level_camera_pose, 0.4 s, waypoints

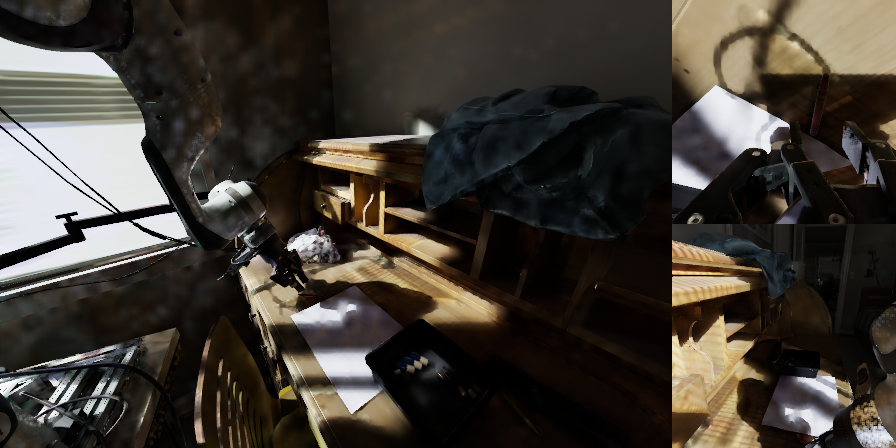R -126 420 552, 55 83 -13, 21 1 98, 32. Camera 469, -3 39 92, 100 6 0
R469605388555583487521501598032

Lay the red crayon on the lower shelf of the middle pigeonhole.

R468614389554583488521500598022
